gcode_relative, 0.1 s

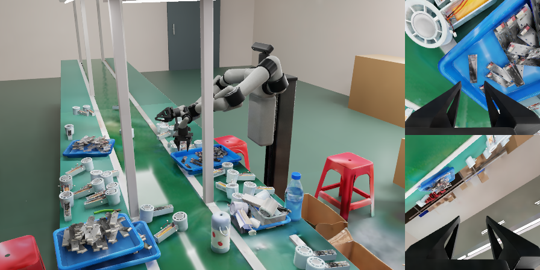R 519 -273 219, 99 13 -9, -5 83 56, 54. L 429 -61 83, 0 0 -100, -86 51 0, 46. Camera 952 1704 839, -32 -88 -34, -94 34 0

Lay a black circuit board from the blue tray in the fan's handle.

T1 G91 G1 X0.0 Y0.0 Z0.0 A0.0 B0.0 C0.0 S55.5
T2 G91 G1 X-0.3 Y0.2 Z-5.5 A0.0 B-0.1 C0.4 S41.3
